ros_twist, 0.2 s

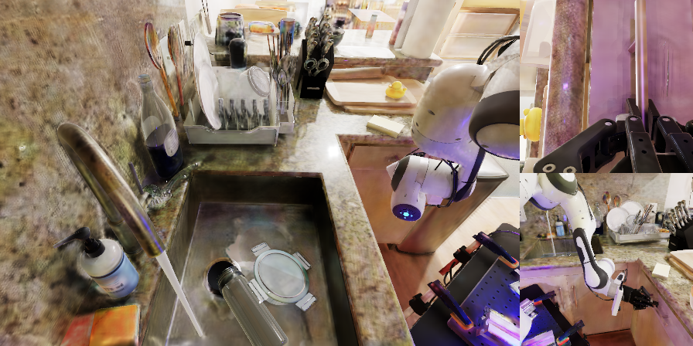R 495 -288 68, 40 -90 -15, -15 10 -98, 12. Camera 247 611 669, 59 -43 -68, -58 -82 2

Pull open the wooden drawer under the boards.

twist: {linear: {x: -0.115, y: 0.084, z: 0.001}, angular: {x: 0.28, y: 0.38, z: 0.00}}
gripper: {position: 0.000}
